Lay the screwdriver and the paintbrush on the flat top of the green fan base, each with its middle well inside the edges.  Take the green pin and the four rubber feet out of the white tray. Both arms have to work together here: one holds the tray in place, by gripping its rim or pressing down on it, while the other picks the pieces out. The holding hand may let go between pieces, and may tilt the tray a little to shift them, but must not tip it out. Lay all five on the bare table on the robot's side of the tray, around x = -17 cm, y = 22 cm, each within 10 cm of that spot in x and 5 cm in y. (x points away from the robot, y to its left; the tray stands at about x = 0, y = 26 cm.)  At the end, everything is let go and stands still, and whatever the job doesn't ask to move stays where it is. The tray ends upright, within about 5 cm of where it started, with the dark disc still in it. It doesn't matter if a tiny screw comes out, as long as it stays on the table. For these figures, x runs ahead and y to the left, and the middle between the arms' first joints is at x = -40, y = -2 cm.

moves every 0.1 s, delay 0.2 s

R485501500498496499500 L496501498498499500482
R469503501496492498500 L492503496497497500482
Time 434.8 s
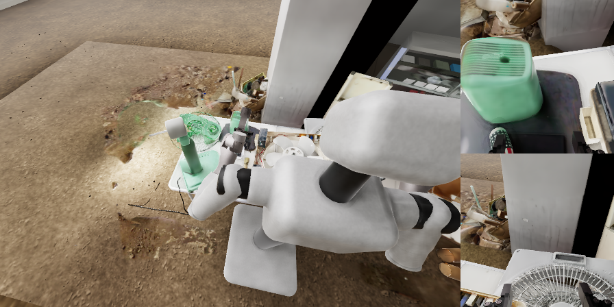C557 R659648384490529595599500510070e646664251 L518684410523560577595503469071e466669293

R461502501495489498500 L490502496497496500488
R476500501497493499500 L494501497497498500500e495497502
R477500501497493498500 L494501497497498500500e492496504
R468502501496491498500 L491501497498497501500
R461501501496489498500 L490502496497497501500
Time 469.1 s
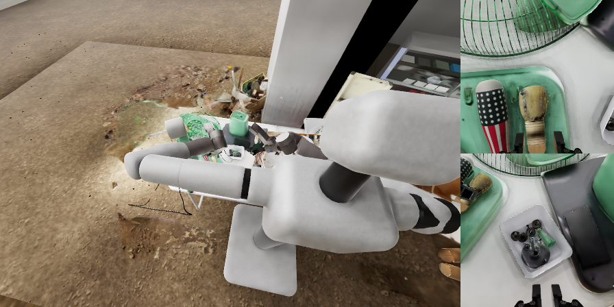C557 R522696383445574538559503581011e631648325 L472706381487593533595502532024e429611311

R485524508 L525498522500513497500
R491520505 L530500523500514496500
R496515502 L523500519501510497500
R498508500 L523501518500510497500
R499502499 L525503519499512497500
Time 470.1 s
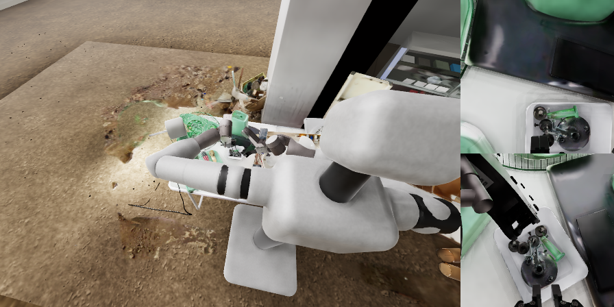C557 R515708387445576535557504582011e622648327 L495707397510594532599492492000e435627320

L508504505500503500500
Re500495504 L507503504500503500500
Re500495504 L507503504500503499500
L506503504
L506503504500502500500
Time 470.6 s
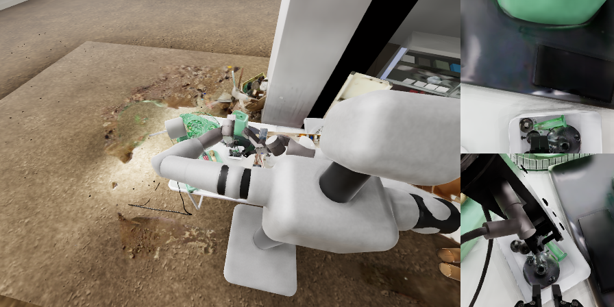C557 R514708387445576535557504582011e622647328 L500710399514594531598490486000e438631323

L505502503
L503501502
hold
hold
hold
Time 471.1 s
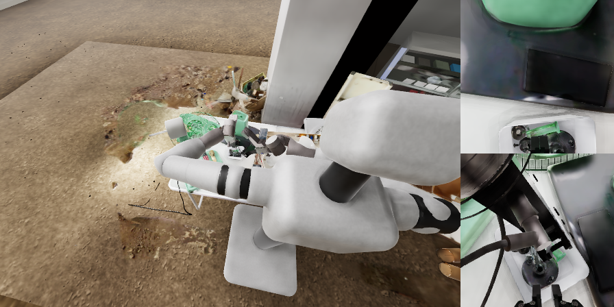C557 R515708387445576535557503582011e622647328 L503711400515594530598489484000e439633324

hold
R501502500 L499503500
R501503500 L499505500
R502504500 L500507499
R503505500 L500508499
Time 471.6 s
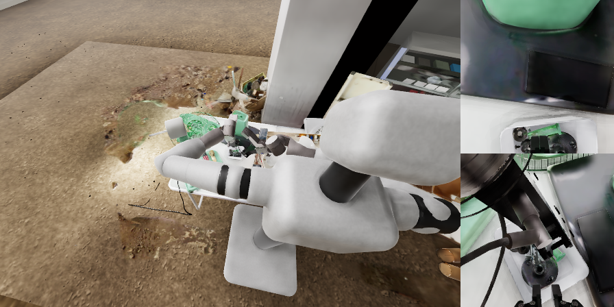C557 R515708387445576535557503582011e622647328 L502711400515594530598490483000e439633324

R503505499 L500508499
R503505499 L500508498
R501505499 L500508498
R501505499 L500508498
R500506498 L500508499
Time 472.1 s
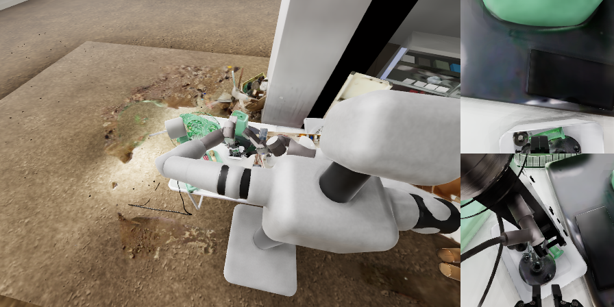C557 R516710387445575536557503582011e623647328 L502715400515594530598490483000e440634324

R500505498 L500508499
R500505498 L500505499
R500505499 L500502499
R500505499
R500505499
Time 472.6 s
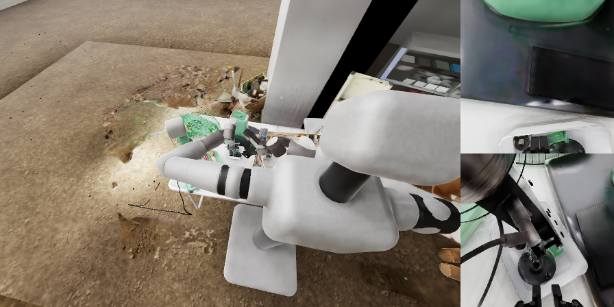C557 R516711387445575536557503582011e623647328 L502718400515594530598490483000e440635324

R500505498
R500505498
R500506498
R500506498
R501507497
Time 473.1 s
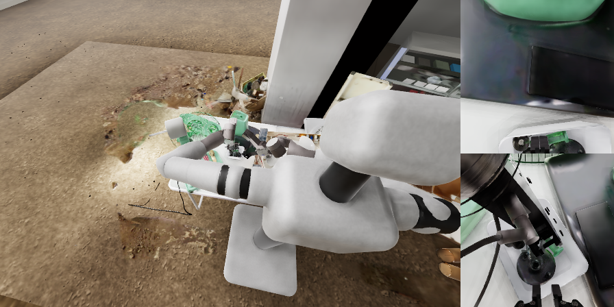C557 R516712388445575536557503582011e623648328 L502718400515594530598490484000e440635324

R500500500500500500500
hold
hold
hold
R500501500
R500502500
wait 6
L500501500500498500500
L500502501500495500500
L500503500500496500500
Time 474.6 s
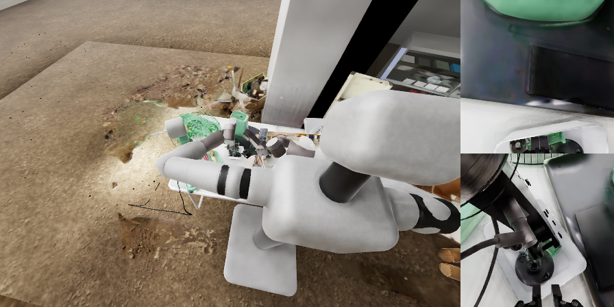C557 R516712388444575536557503582011e623648328 L502718400515594530598490484000e440635324

L500503500
L499503500
L499503500
L499503499
L499504499
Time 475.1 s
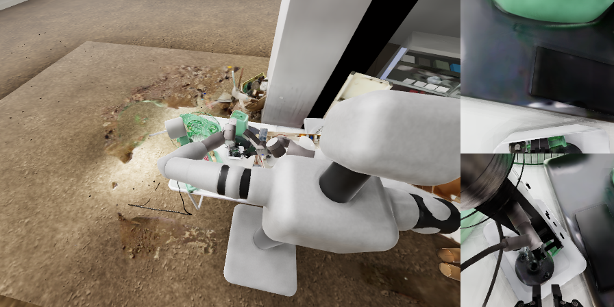C557 R516712388444575536557503582011e623648328 L502719400514594531599489488000e441636324

L500500500
hold
hold
hold
L502501500
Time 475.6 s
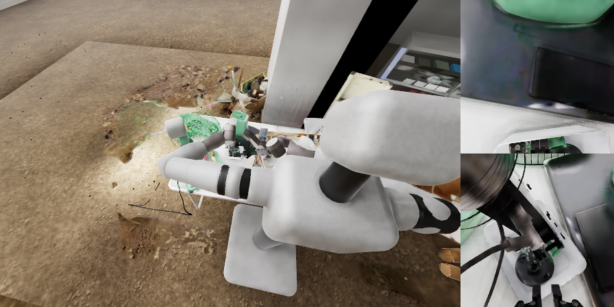C557 R516712388444575536557503582011e623648328 L502719400514594531599489488000e441636324

L504501500
L506501499
L506501499
L507501499
L507501498
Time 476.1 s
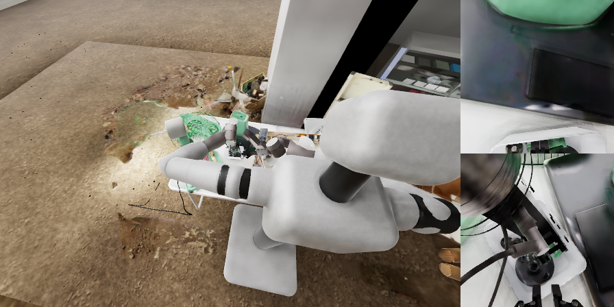C557 R516712388444575536557503582011e623648328 L503719400513594531599490488000e442637324

L505497499
L503492499
L503492500500499499540
L502493501500498499540
L503495499499497499540
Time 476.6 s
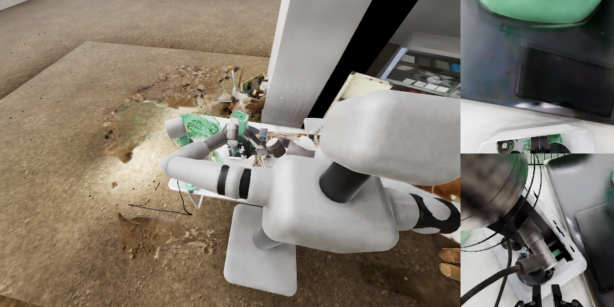C557 R516712388444575536557503582011e623648328 L505718400514594530599489489004e443637325

L504495499498497499520
L505495500498497499508
L504495501499497500500
L502496501
L501498501
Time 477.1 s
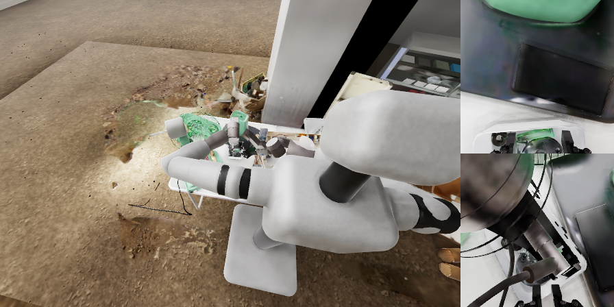C557 R516712388444575536557503582011e623648328 L507716399513595528599488494048e443638326

L501498501
L500498501
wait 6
L500502500
L499505500
L499507499
L498508498
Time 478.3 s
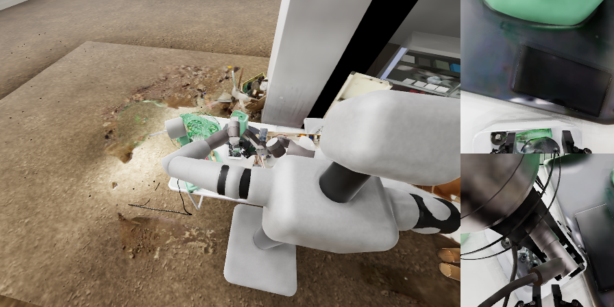C557 R516712388444575536557503582011e623648328 L507715399513595528599488495048e444638326

L499507498
L499506498
L500506498
L500506498
L500507498
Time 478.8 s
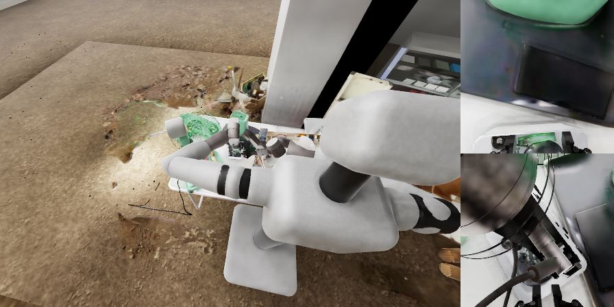C557 R516712388444575536557503582011e623648328 L507718399513595528599488495048e444638326

L500507498
L500506497
L500506497
L500507497
L500500500
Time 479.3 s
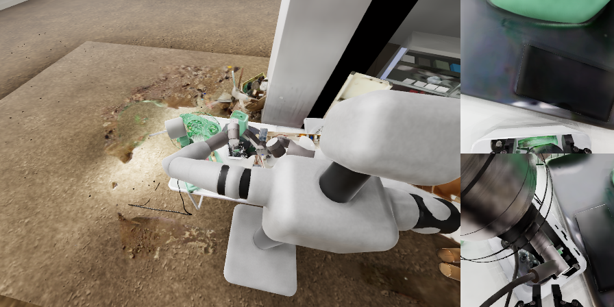C557 R516712388444575536557503582011e623648328 L507719399513595529599488495048e444639326

L500500500500500500500
hold
hold
L500501499500500500485
L500501499500500500485
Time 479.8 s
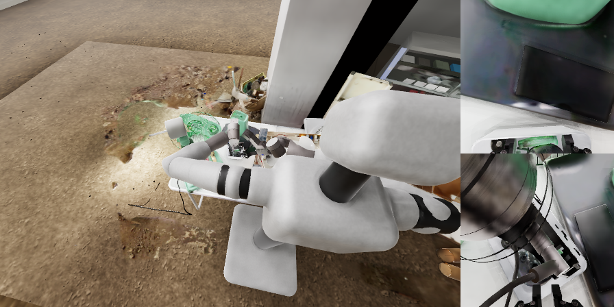C557 R516712388444575537557503582011e623648328 L507719399513595529599488495048e444639326

L500501499500500500490
L500501499500500500493
L500501499500500500493
L500501499500500500493
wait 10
L501491499499500498490
L501481499499500496490
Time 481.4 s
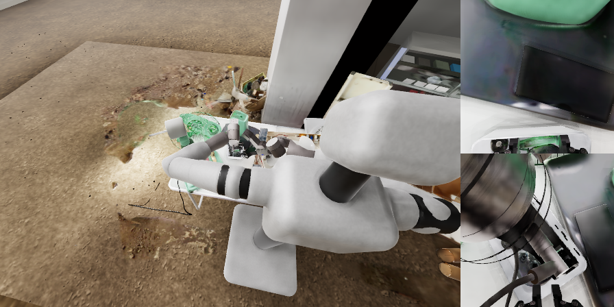C557 R516712388444575536557503582011e623648328 L507719399513595530599488495041e443638325

L497470497501500497490
L494464493503499499490
L490475482505498501490
L487489472505497502490
L486497464504498503490
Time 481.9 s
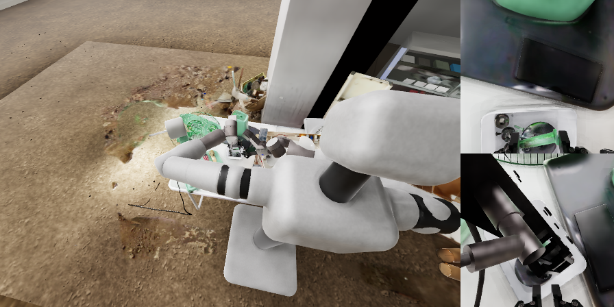C557 R516712388444575536557503582011e623648328 L506710396517594529599484496041e439633323

L492498478502499502490
L499501476500498501490
L502503471500495501490
L503505463499494501490
L506507464498494500490
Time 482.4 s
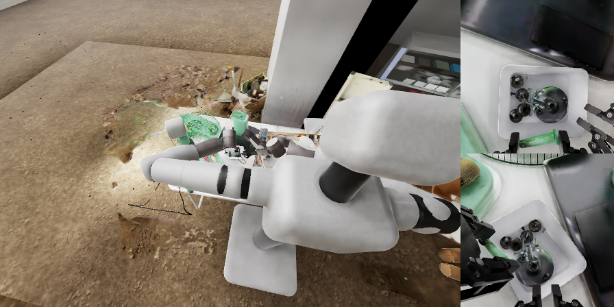C557 R516712388444575536557503582011e623648328 L501707382512593535599487501041e432624315

L509508464497494500490
L512508464496493500490
L510505478498496499490
L509509481498497499490
L508514476498495500490
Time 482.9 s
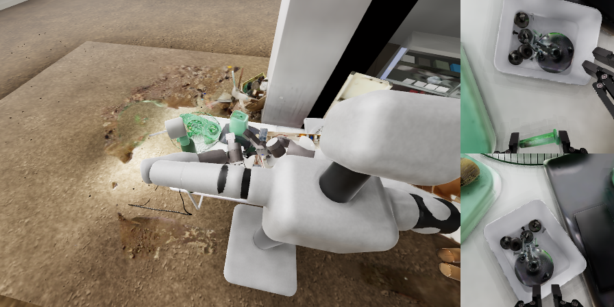C557 R516712388444575536557503582011e623648328 L504711365507594532598488514041e432625312

L509512478498496499490
L505514489
L501519499
L499514500499499501514
L500505500499499501510
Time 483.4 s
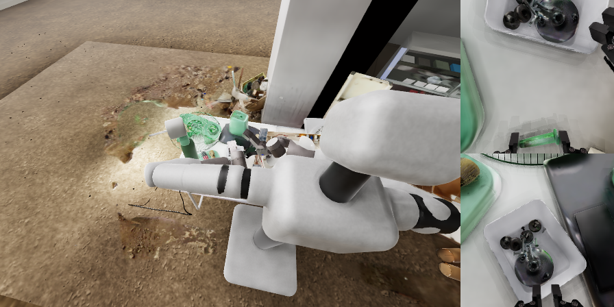C557 R516712388444575536557503582011e623648328 L507718357506595531597487519041e433630311

L500499502501500500507
L500499503
L500499502
hold
hold
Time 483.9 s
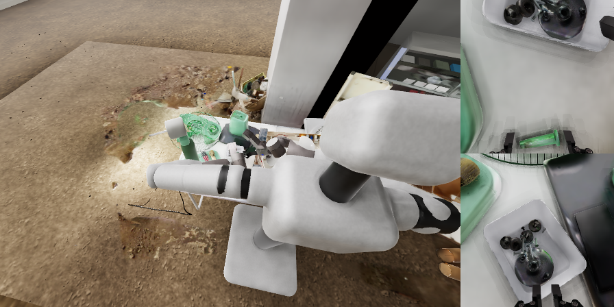C557 R516712388444575536557503582011e623648328 L507720357506595530597488519050e434632311

hold
L500485504
L500471505
L497472520502504500463
L492481531504507500463
L489487533504506500475
L488491531503506501493
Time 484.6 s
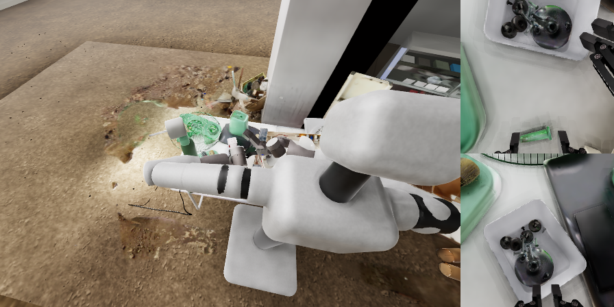C557 R516712388444575536557503582011e623648328 L507713359507595530598488517039e433628312

L487492535504507501500
L487492535504506501500
L489495536503505502500
L493497538503505503500
L495498538503504503500
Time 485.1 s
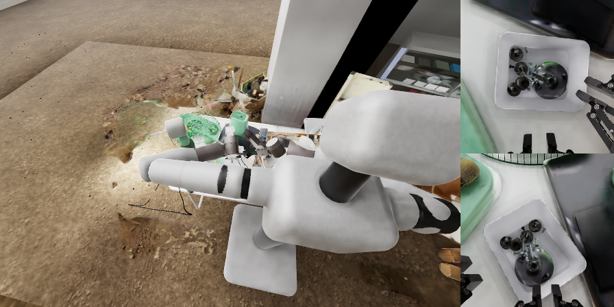C557 R516712388444575536557503582011e623648328 L501708377510593535599488503014e432623314

L499501537502503504500
L501503536501502505500
L503504532500501504500
L502503523
L501509513500500502500
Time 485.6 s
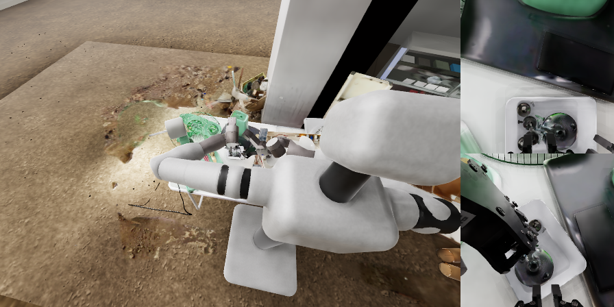C557 R516712388444575536557503582011e623648328 L500709395505593537600496496014e437631320

L499513506
L499515502
L499509501
L499509499
L500509499
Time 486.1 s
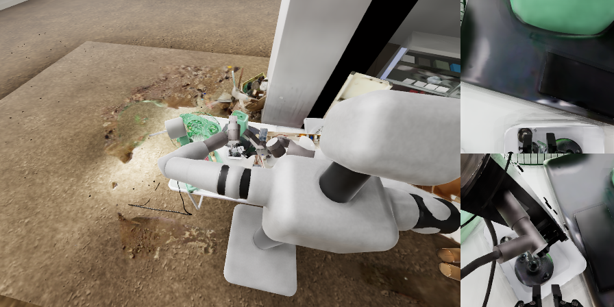C557 R516712388444575536557503582011e623648328 L500713400503593537600498496014e441636324

L499510498
L499509498
L499509498
L499508498
L499505498
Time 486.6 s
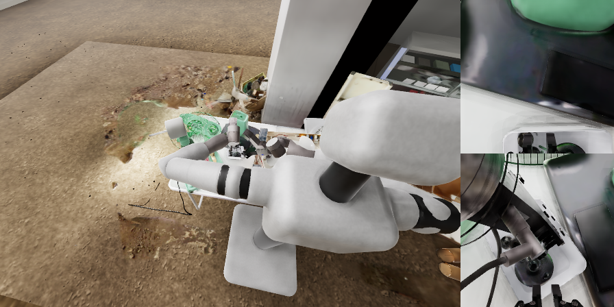C557 R516712388444575536557503582011e623648328 L500716400503593537600498496014e442637324

L500503499
L500502499
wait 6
L499501500
L499504500
L499506501
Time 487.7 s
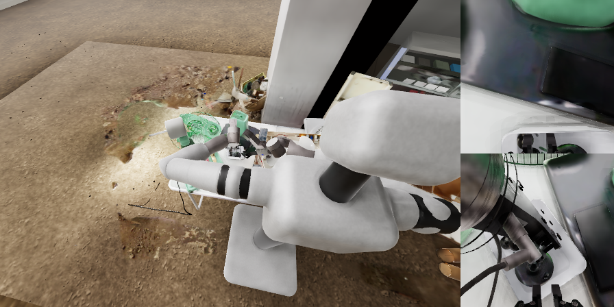C557 R516712388444575536557503582011e623648328 L500718400503593537600498496014e442638323

L499507500
L499505498
L499503496
L499501495
L499500495
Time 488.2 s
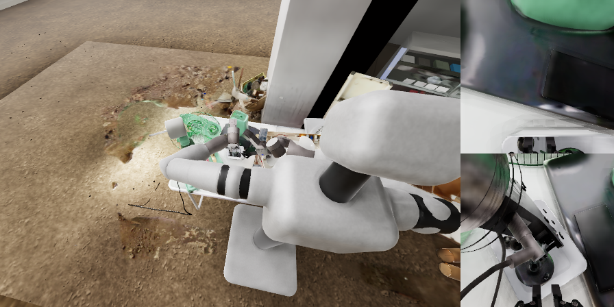C557 R516712388444575536557503582011e623648328 L500719401504593538600498496013e442638323

L501500497
L504501499500501499500
L506503499500501497500
L506503499
L503503500500500498500
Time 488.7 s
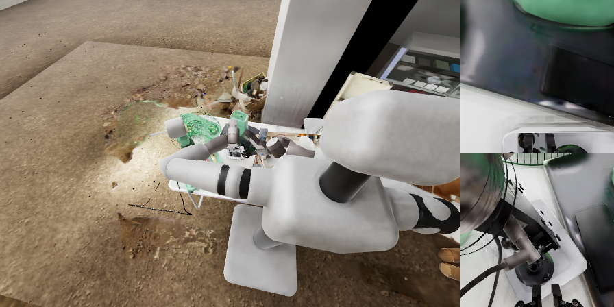C557 R516712388444575536557503582011e623648328 L500719400504593537600498496013e442638323

L504502500
L505501498499500498500
L506501498
L507501498
L506501498
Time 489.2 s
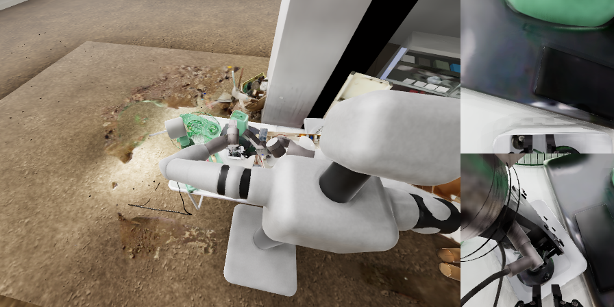C557 R516712388444575536557503582011e623648328 L502720400507593537600494495013e442638323

L503501500
L503502501
L502502501
L501501501
L501502502
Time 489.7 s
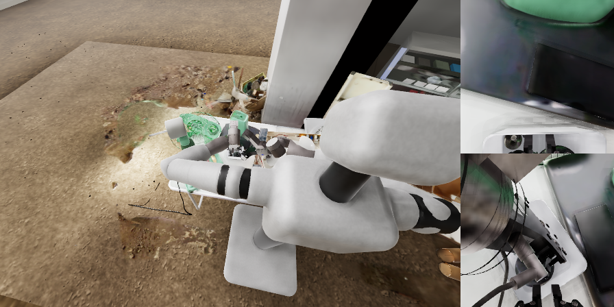C557 R516712388444575536557503582011e623648328 L504721399508593536600494495013e443639323

L501503502
L500500500
L500500500
hold
hold
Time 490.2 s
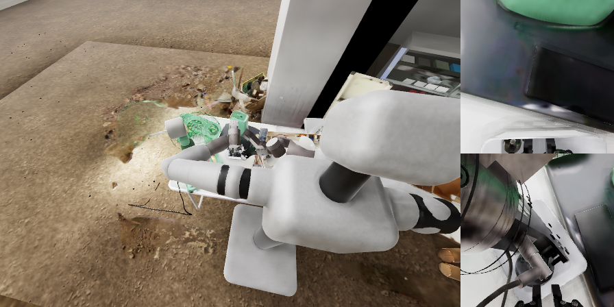C557 R516712388444575536557503582011e623648328 L504721400508593537600493495013e443639324

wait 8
L500494499
L500488499
L497489501501502501500
L494493503502504502500
L493497502502503502500
L493498501501503502500
L493498500501504503500
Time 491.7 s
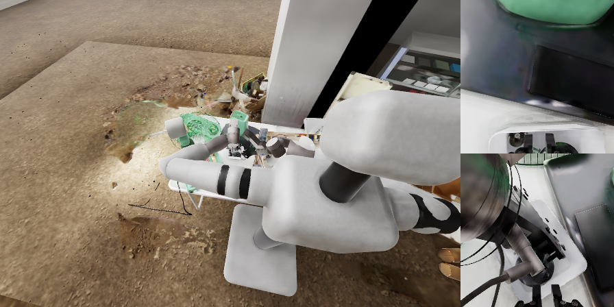C557 R516712388444575536557503582011e623648328 L503719399508593536600495492013e442638323

L493498500501504503500
L497498501
L499498502
L500498502
L500498501
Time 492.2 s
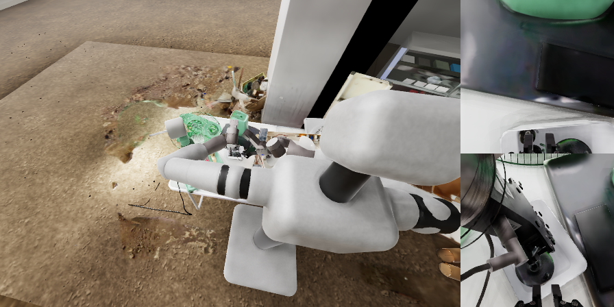C557 R516712388444575536557503582011e623648328 L500718399506593536599499487013e441636323

L500498501
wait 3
L500500502
L500503503
L501506504
L501508503
L501506501
L500505498
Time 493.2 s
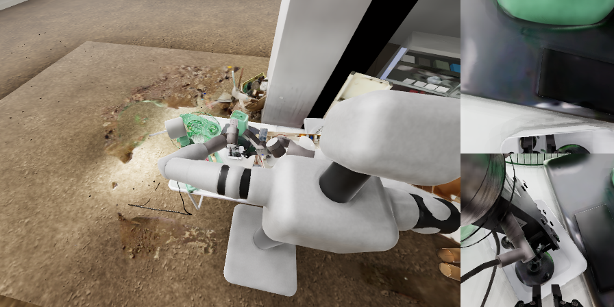C557 R516712388444575536557503582011e623648328 L500719401506592538599499487013e441636323

L499503497
L499502496
L501502496
L503502496
L505502497
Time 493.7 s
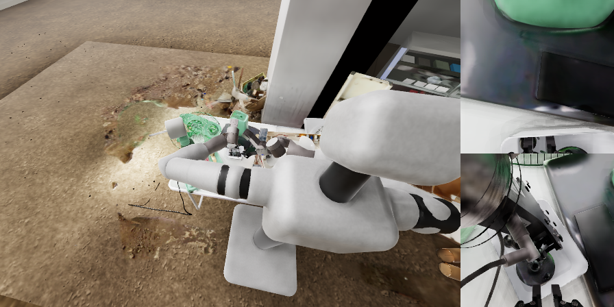C557 R516712388444575536557503582011e623648328 L500719401506592538599499487013e442637324

L507503497
L507503497
L507503497
L507502497
L507502497
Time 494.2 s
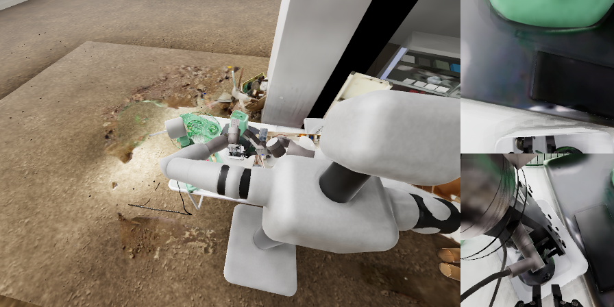C557 R516712388444575536557503582011e623648328 L502719401506592538599499487013e442638324

L504503499
L502504500
L501504500
L501504500
L501504500
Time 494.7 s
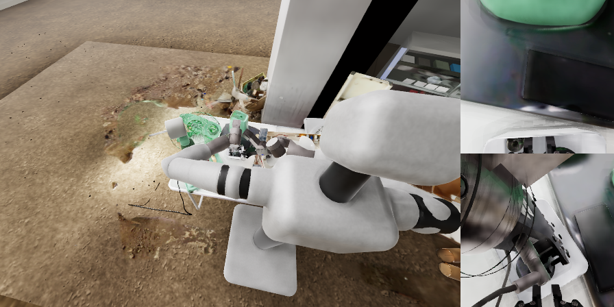C557 R516712388444575536557503582011e623648328 L504720401506593537599499487013e443639325

L500505501
L500500500
R501501499 L500500500
R501501499
R501501499
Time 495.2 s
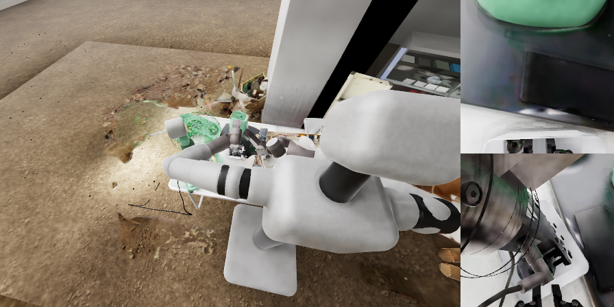C557 R516712388444575537557503582011e623648328 L504721401506593537599499487013e444639325

R501501499
R501501499
R501501499
R501501499
R501501499
R501501499
R501501499
R501501499
R501501499 L500494499
L500488499
L497489501506501501500
L494494503512501501500
R501501499 L493501498512501501500
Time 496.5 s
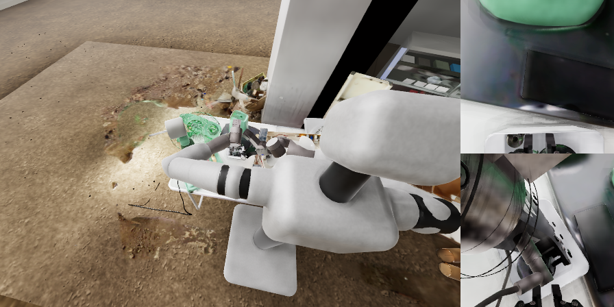C557 R516712388444575537557503582011e623648328 L504718401506592538599499487013e443639324

R501501499 L492502497511501502500
R501501499 L496502496506500501500
R501501499 L500502496
hold
hold
